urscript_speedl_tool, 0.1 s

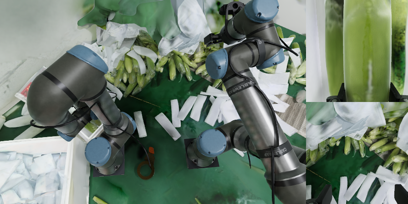R 273 591 593, -5 87 49, 100 0 9, 88. L -401 1066 445, -3 100 2, 62 0 79, 59. Camera 1270, -1 89 46, 100 1 0

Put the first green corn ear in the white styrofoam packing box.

speedl(in_tool([0.000, 0.000, 0.000, 0.00, 0.00, 0.00]), a=5) # right
rq_move(0) # right
speedl(in_tool([-0.004, -0.001, -0.003, 0.00, 0.00, 0.00]), a=5) # left
rq_move(200) # left
